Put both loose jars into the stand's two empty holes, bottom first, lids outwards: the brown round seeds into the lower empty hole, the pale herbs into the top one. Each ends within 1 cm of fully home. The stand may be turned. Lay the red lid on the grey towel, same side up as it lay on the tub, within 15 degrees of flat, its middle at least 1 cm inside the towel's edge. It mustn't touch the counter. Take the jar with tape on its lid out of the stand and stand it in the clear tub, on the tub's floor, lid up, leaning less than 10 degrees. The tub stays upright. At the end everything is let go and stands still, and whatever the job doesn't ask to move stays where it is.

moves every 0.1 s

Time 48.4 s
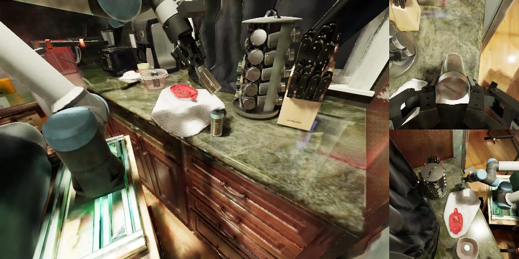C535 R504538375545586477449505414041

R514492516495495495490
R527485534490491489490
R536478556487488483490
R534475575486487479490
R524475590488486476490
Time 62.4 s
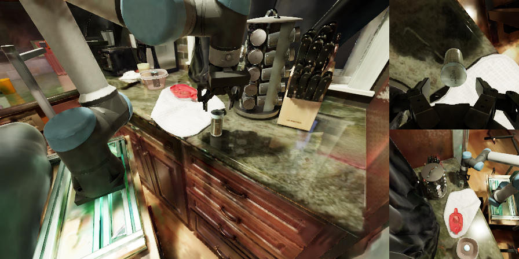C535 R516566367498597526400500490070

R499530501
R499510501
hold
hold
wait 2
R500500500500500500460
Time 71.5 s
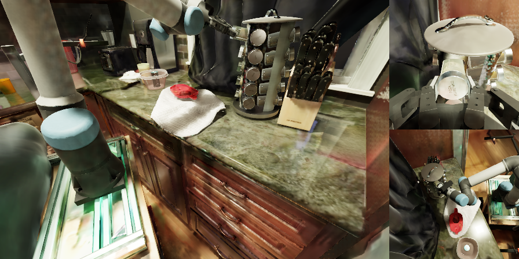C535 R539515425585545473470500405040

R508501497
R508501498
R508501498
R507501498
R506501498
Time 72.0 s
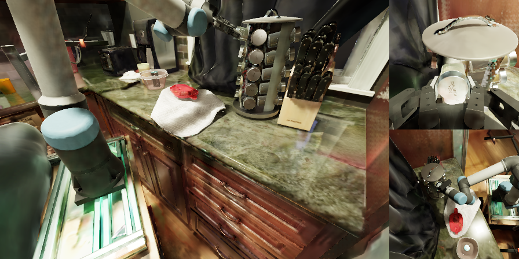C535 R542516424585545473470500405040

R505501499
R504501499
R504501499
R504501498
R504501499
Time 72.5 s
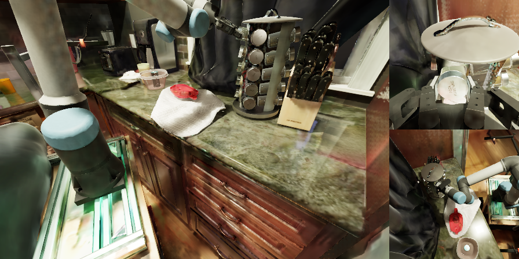C535 R544516423585545473470500405040

R504501499
R503501499
R503501499
R503501499
R503501499
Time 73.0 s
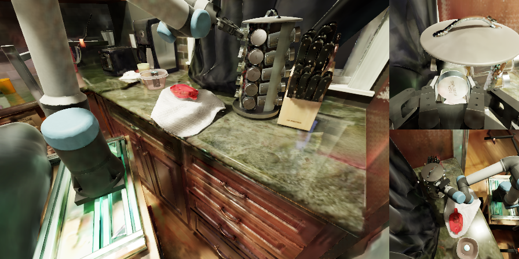C535 R545516423585545473470500405040

R503501499
R503501499
R503501499
R503501499
R503501499
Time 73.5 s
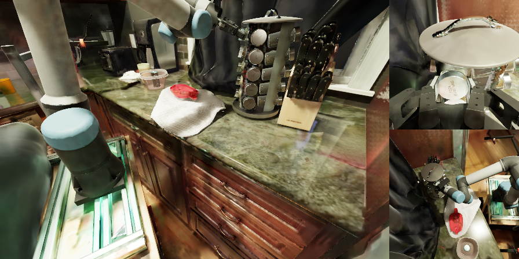C535 R546517423585545473470500405040

R503501499
R502501499
hold
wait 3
R502501499
R502501499
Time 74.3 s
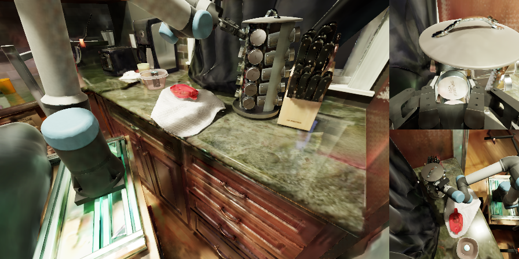C535 R547517423585545473470500405040

R503501499
R502501499
R503501498
R503501498
R503502498
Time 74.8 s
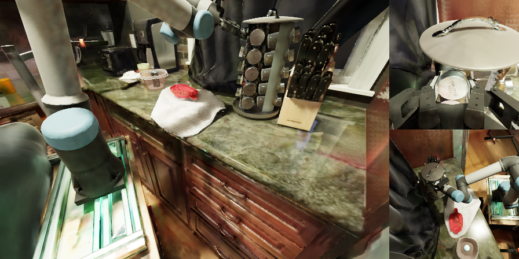C535 R548517422585545474470500405040

R503502499
R503502499
R502502499
R501502499
hold
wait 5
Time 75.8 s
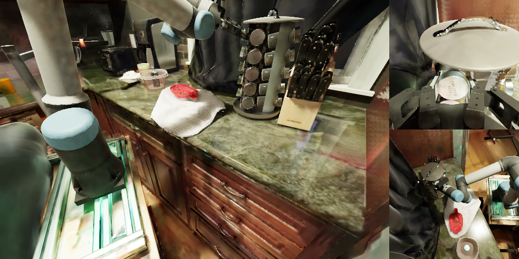C535 R549517422585545474470500405040

R500501499500500501530
R500501499500500501530
R500502499500500501530
R500501499499500500522
R500500499500500500511
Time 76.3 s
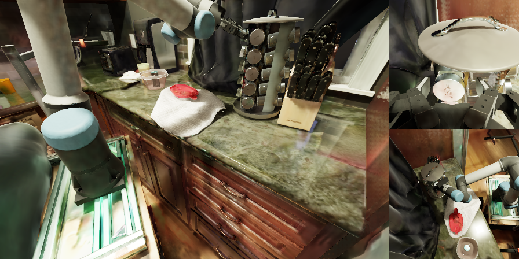C535 R549517422585545473470500405070

hold
hold
hold
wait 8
R484495507
R448482520
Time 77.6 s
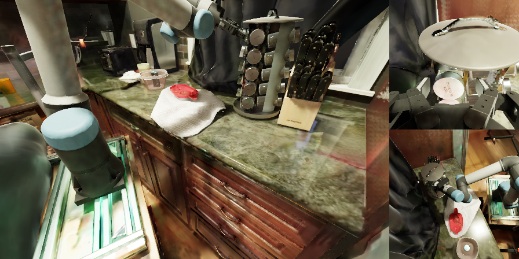C535 R545516423585546473470500405070

R416470528
R422471523
R458484510
R489496502
hold
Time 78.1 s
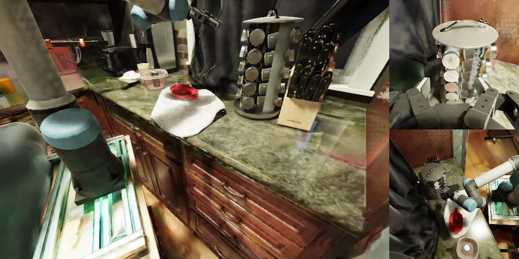C535 R523508430585546474470500405070

hold
hold
hold
hold
hold
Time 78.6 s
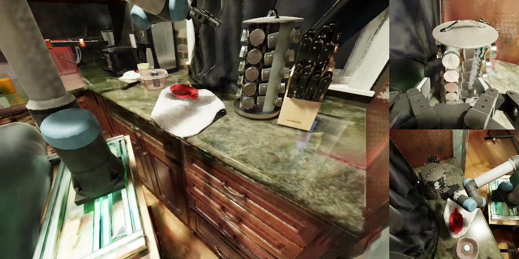C535 R523508430585546474470500405070

hold
hold
hold
hold
hold
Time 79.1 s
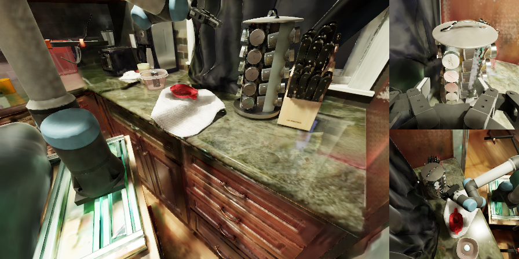C535 R523508430585546474470500405070

done
